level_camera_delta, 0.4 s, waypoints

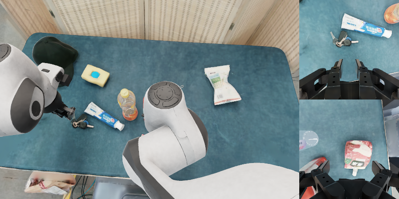R 32 667 166, 0 100 -1, -30 0 -95, 84. L -289 618 228, 2 100 0, 96 -2 -29, 25. Camera 813, 0 91 42, 100 0 0

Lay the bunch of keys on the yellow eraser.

R637423479501481501501 L510543504499423502501
